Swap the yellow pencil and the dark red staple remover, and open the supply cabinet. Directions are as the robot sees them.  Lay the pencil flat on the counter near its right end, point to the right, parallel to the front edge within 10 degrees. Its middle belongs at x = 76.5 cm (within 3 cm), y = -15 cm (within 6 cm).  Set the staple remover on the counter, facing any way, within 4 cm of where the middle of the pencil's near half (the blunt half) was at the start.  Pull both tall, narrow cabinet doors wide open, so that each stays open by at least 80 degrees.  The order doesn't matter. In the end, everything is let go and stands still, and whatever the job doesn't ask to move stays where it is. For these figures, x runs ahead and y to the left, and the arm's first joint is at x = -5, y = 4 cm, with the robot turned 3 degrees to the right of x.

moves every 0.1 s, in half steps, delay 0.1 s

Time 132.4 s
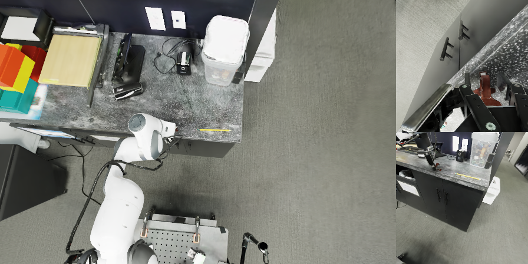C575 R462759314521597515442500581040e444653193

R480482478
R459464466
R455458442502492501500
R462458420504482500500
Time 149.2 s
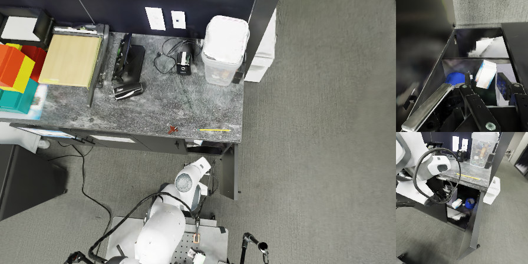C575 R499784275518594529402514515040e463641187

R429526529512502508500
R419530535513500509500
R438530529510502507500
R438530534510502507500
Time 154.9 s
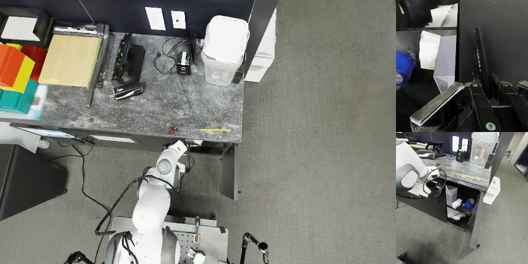C575 R465803308505588547400500510015e456672198

R503500499500500500487
R503500499500500500486
R503500499500500500487
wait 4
R496500473500502500490
R487500446500506500490
R478500419498510499490
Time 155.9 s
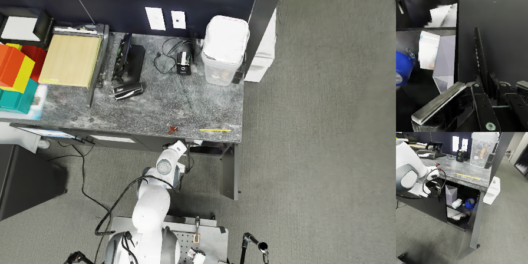C575 R464803308505588548401500510014e455671198

R470500400496512498490
R468500403494510499490
R461500400494510499490
R456500401496510500490
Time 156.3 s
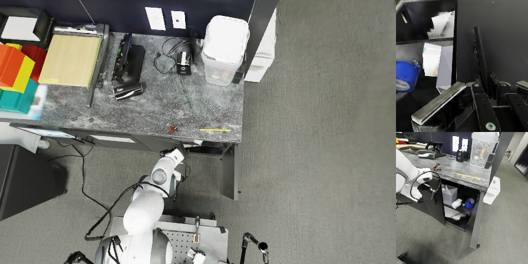C575 R461803297507587548401499516014e450666197

R458500414496510498490
R453500416496510498490
R448500416496510498490
R457500434496506498490
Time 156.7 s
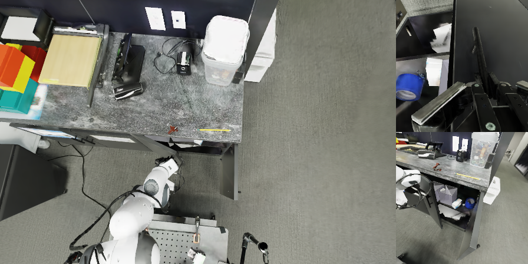C575 R455803285510588547403499523014e442661195

R460500442496504498490
R465500449496504498490
R476500463498502499526
R484500474498500499526
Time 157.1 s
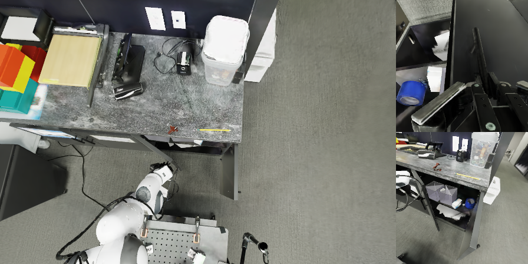C575 R449803277512588546404499526014e435659193

R493500483498500499526
R495498497501500498518
R490496506501500498508
R487496509
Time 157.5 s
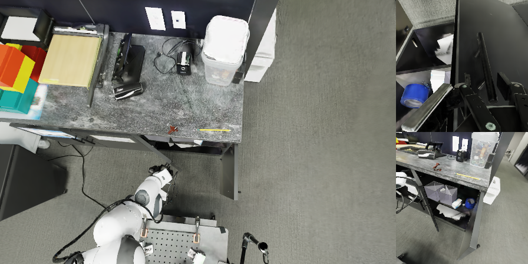C575 R450803274513588545404500527040e433658192

R485498508
R487500507
R495502506
R501504507
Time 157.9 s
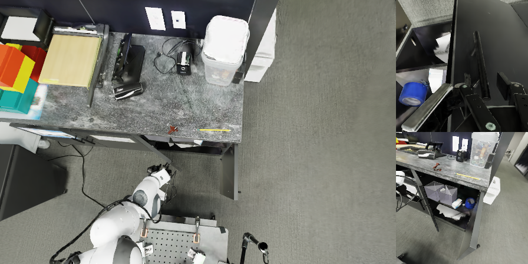C575 R448802274513588546404501526040e432658191

R504504506
R502504505
R499476488495494506500
R495448470490488511500
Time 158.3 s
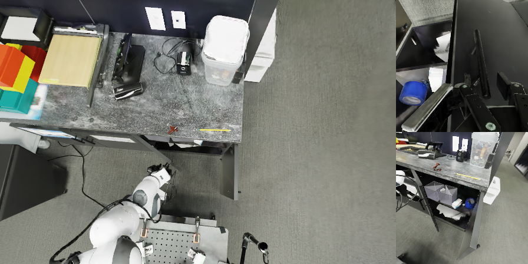C575 R448802274513588546404501527040e433656191

R527420451485480517500
R560398434481474520500
R585398433481472520500
R594406438483474516500
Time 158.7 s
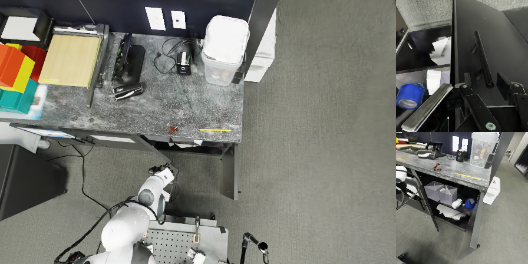C575 R451795271504591541402495521040e446648190

R591422439484476514500
R554446451488480510500
R540458478490478511500
R539466502489476512500
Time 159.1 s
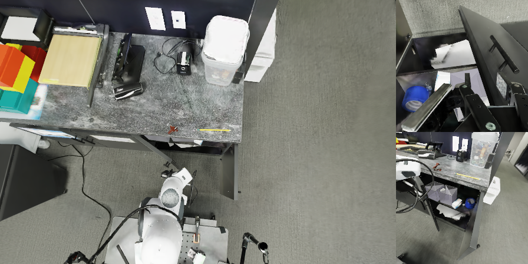C575 R468785265494594534402489514040e472636182

R551466523488474514500
R548472529493478510500
R550480552495480511500
R539494569495480511500
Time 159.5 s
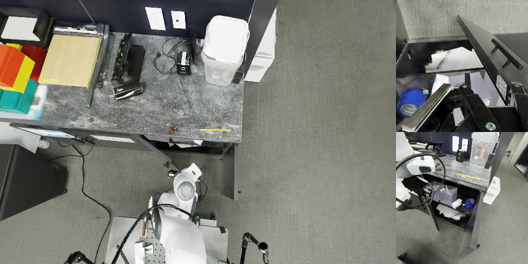C575 R475780266485595526402483506040e486635176

R534502589494480512500
R528508581497484510500
R521512591498484513500
R511514598496484512500
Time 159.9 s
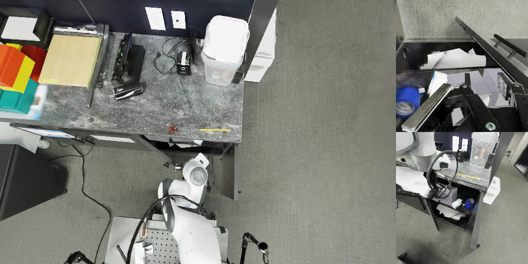C575 R480778274479596520402479500040e493639176

R505512610495482513500
R476510605499488511500
R450512594501492507500
R426514579503496504500
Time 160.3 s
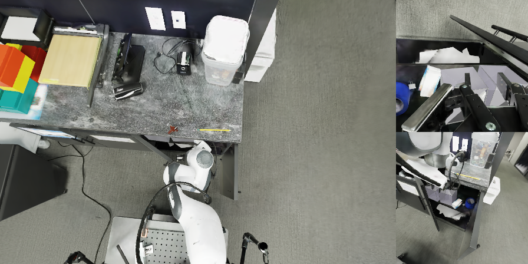C575 R480778285473595515404474494040e494648180

R436514560
R434510538
R436508519
R431506508
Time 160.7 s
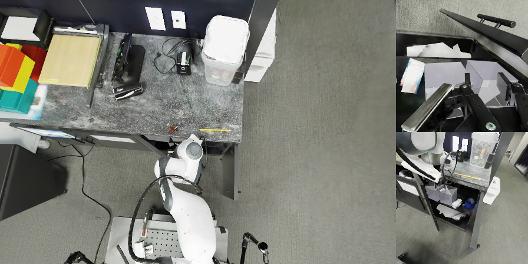C575 R467779292471595514404472491040e490652185

R450506506
R445506493
R443504480505504498500
R436502468505504498500
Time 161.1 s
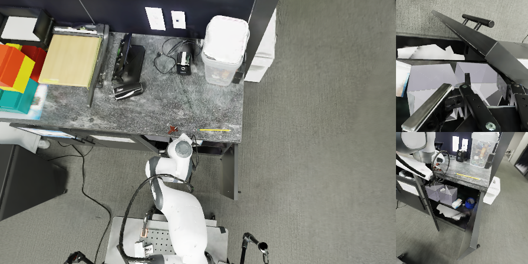C575 R456780292470595513405471491040e485652187

R447498467
R441494461
R436490459502504496500
R429488455503504495500
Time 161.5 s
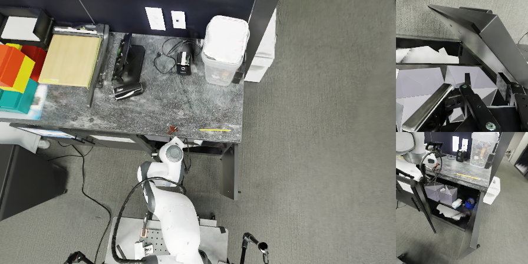C575 R446781289469594513405470491040e482650187

R444488460503504495500
R438488462504502496500
R436488463504504496500
R427490463504504496500
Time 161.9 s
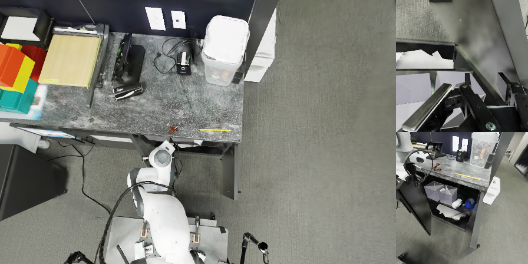C575 R435781284470594513405471491040e477647188

R446490470504504497500
R437488473
R432488475
R429488477506504496500
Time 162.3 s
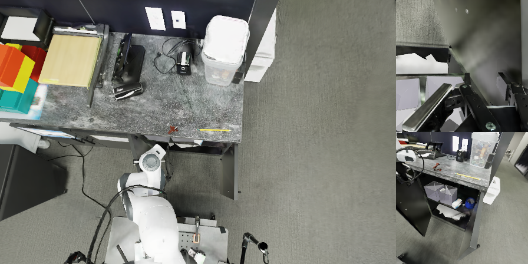C575 R424781279470595513405471492040e472645188

R420488477506504496500
R411488477505502498500
R435488483
R448488487
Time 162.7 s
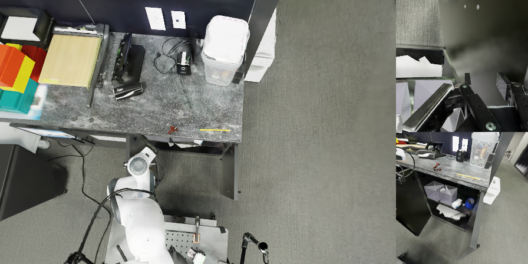C575 R412781276471595513405471491040e465644189

R462488490505504498500
R495468493505504498500
R520448492505504498500
R547414488505504498500
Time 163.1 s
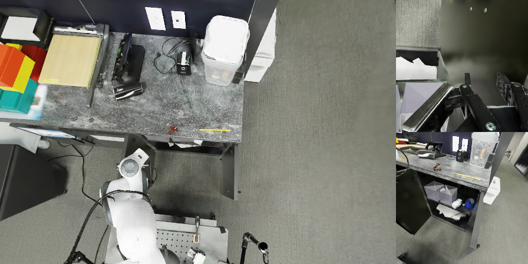C575 R406780275470595513405471491040e462643188

R565390481505504498500
R572374469
R570370459
R560384456500496496540
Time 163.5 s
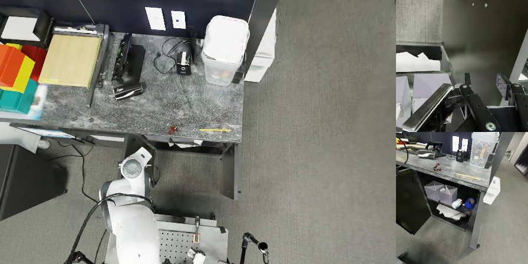C575 R413767275470594516405471494040e465634182

R549400455500496496540
R531434464500496496540
R517462471501496498533
R508484479501496498524
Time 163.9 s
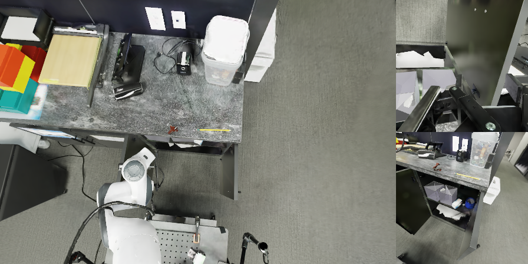C575 R419754272471595515404472494066e468624173

R505492485503496499515
R507494490503498499505
R507492495
R506490496
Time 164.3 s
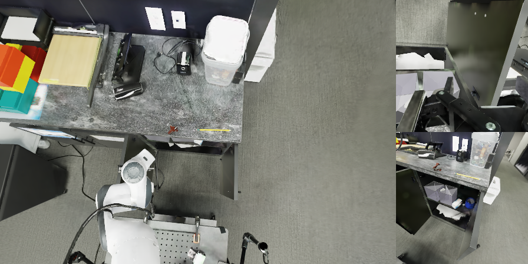C575 R420754270472595514404472493085e468623172

R504490500
R502492501
R499496502
hold
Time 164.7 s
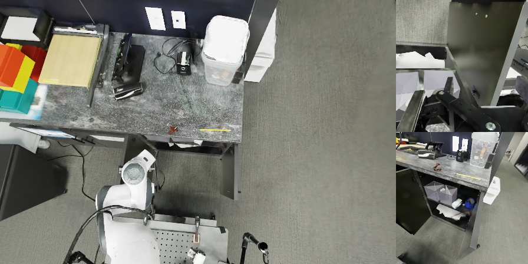C575 R420752269472595515404473492085e468622171

hold
R499502502
hold
hold
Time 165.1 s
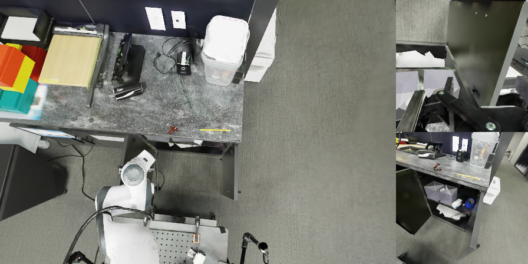C575 R420752269472595515404473492085e467621170

hold
hold
hold
hold
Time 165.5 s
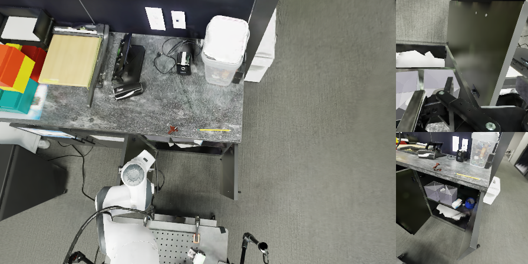C575 R420752269472595516404473492085e467621170

hold
hold
hold
hold
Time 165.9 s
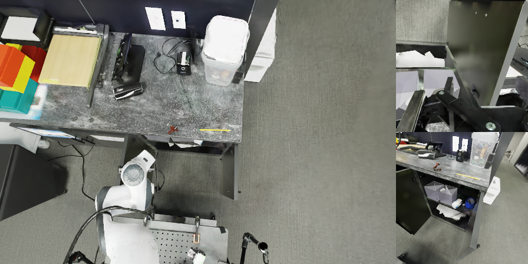C575 R420752269472595516404473492085e467621170

hold
hold
hold
hold
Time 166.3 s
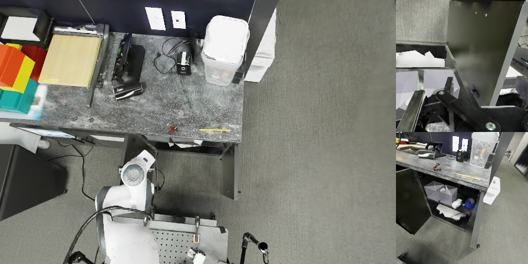C575 R420752269472595516404473492085e467621170

done
